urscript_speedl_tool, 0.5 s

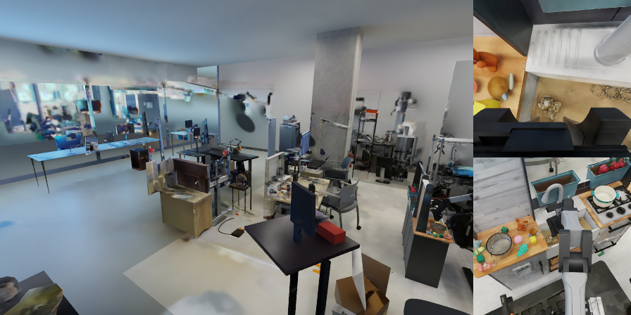R 2250 1323 2291, -48 88 5, 43 18 89, 50. Camera 1475, 0 25 97, 100 0 0

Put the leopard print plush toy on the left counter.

speedl(in_tool([-0.001, -0.015, 0.038, 0.02, 0.09, -0.02]), a=5)
rq_move(1)
